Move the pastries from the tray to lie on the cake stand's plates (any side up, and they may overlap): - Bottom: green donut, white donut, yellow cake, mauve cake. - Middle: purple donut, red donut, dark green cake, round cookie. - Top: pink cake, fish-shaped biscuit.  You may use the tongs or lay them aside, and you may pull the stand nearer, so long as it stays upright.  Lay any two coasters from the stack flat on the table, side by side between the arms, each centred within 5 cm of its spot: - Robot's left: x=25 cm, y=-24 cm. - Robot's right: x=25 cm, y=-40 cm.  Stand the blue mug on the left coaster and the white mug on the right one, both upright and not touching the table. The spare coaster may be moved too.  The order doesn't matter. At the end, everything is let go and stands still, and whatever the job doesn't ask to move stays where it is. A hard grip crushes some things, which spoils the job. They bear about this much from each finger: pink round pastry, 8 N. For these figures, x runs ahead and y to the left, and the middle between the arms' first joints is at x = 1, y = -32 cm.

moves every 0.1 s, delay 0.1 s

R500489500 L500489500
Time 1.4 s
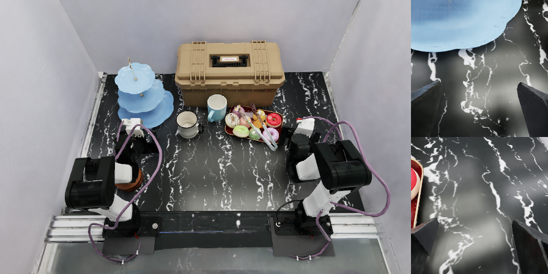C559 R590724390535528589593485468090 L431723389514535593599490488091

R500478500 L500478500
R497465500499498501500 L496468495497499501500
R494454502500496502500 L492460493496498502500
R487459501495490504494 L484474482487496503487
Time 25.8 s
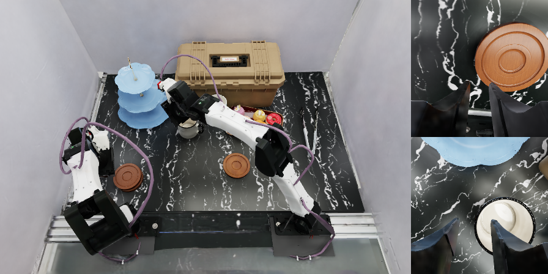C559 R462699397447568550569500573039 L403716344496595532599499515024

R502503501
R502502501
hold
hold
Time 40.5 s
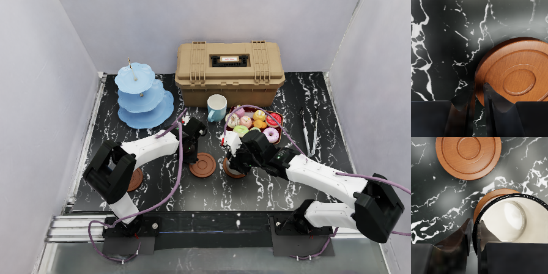C559 R515710350434568532544500590008 L477728362506595531600496491010

L491508498501498504490
L490508497501498505490
L490508496501498505490
L491507497500498505490
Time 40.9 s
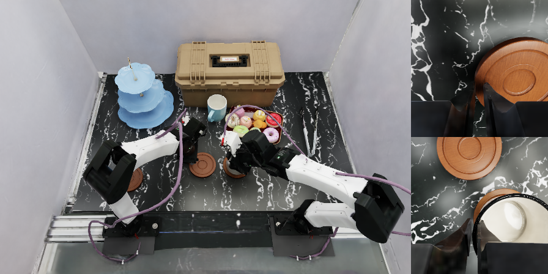C559 R515710350434568532544500590008 L477729362506595532600497492010

L495503499501499503490
L495502499
L495502499
L495502499
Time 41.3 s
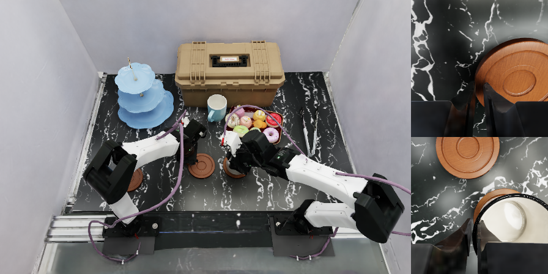C559 R515710350434568532544500590008 L476729361504594533600498493010

L496501498
L496501498
L496501498
L496501498
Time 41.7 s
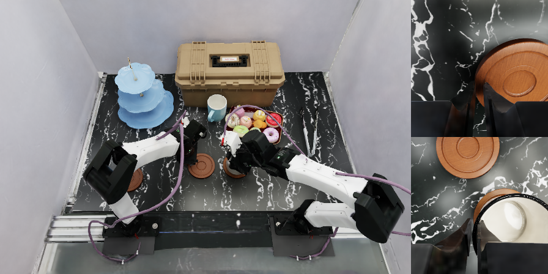C559 R515710350434568532544500590008 L476730361504594533600499493010

L496501498
L497500498
L498500499
hold
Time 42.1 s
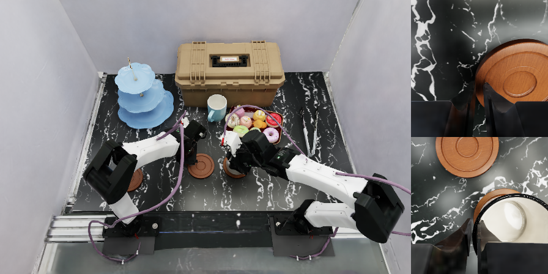C559 R515710350434568532544500590008 L475730361503594534600499493010

hold
R500500500499500500528 L500500500499501500515
R500500500500500500528 L500500500499501500515
R500500499499500500524 L500499499499501500513
R501501498 L504499500
R501502498 L505499501
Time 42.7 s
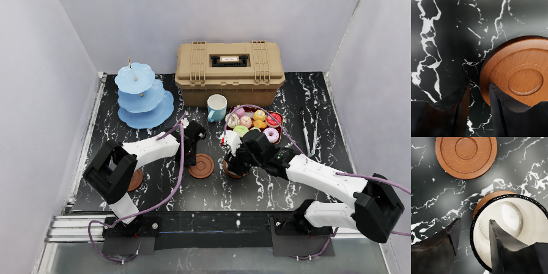C559 R515710350434568533544500590034 L474730360500595533600503493024

R501501498 L506499501
R501502497 L506499501
R501490498 L505487502
R501478498 L504476503501500497500
R501465500499502500500 L495462509506500497500
R501459502499503500500 L487451516512500497500
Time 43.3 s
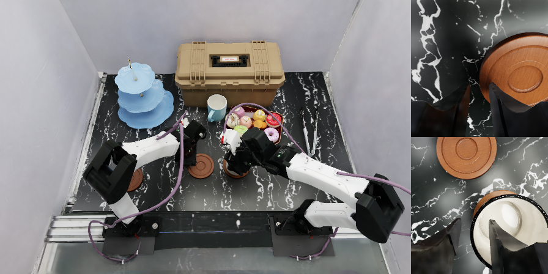C559 R514706351434568532544500590034 L474729360500595531600502492024

R504471507499508500500 L478447522517500496506
R506486513498513499500 L473447527520499497506
R508499518497517499500 L471453528520500499500
R507504514497514498500 L478469520515500501500
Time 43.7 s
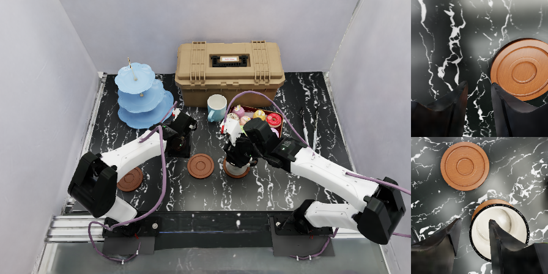C559 R513696354434565537548499588034 L468716365504590543600499493029

R505503519498516500500 L478471520515500501500
R503501522499517501500 L477470522516500500500
R502498528500520502500 L472464527520500499500
R500496524501517502500 L479468523518500499500
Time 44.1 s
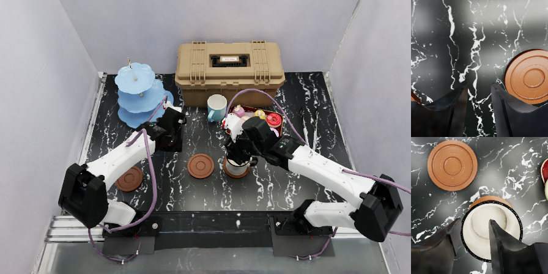C559 R515698357440568542558500581034 L461708369503585553600501492029

R499494526503517503500 L481466524519501499507
R499494528503518503500 L481466525519501499507
R498494532504521503500 L474463528520500499505
R499494527503517503500 L481468523517500498500
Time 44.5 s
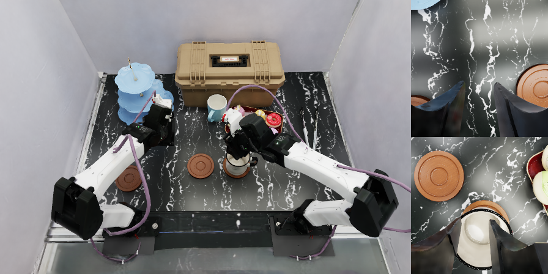C559 R515698363446567551568500573034 L454701375503577564600502493035

R500494527504518503500 L484465523519502498500
R500493528504519503500 L484464523519503498500
R500493533504521504500 L478460527521502498500
R500494526504517503500 L484464522519501497500
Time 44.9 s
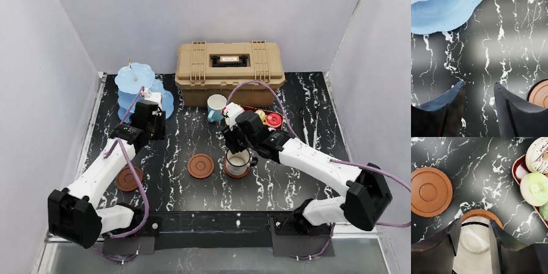C559 R515698368452566557576499564034 L448695379502570572600503494035

R501495526504518503500 L486462523520502497507
R502493527504519503500 L486461524521503498507
R500493532505521503500 L479456527522503498505
R501494526504517503500 L484462522519502498500
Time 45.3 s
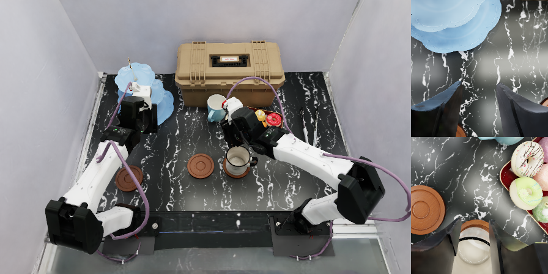C559 R514698375461565565586499552034 L440686385501558581600504496042

R503495526504518502500 L486459522521503498500
R503494527505520502500 L486455523522504498500
R503493532505522502500 L480449527525503498500
R504496533505524502500 L477448532526503499507
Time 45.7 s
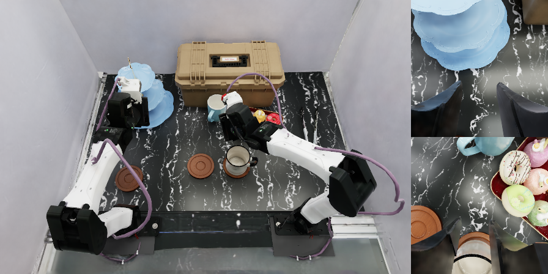C559 R514697382470563572592499540034 L433680390501548588600504497042

R505497532505524502500 L480448536527504499507
R506496532505524502500 L482449539527504499505
R507496532505525501500 L489462545522504500500
R508497531505525500500 L496472550519504500500
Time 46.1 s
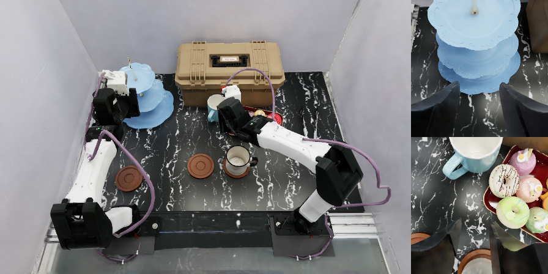C559 R513696391482560578597499523034 L424673398500534594600503499048

R510499529504525499500 L501476552517504500500
R512501531503527499500 L501476548516504500500
R514501534503530498500 L502473542516503501500
R515501536503532498500 L502467530516502501500
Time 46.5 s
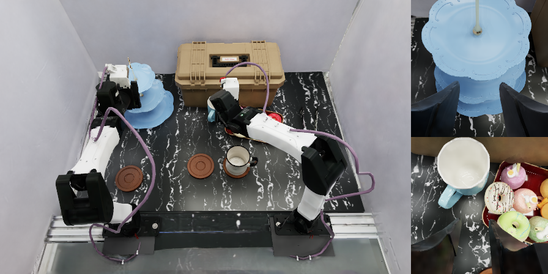C559 R512695399494557582600500507034 L423678410502532595600503497048

R516503533503532497500 L502464520515502501500
R517505522502526496500 L502465512513502500500
R518505516502524495500 L502467509512502500500
R519505512501521494500 L502469509511502500500
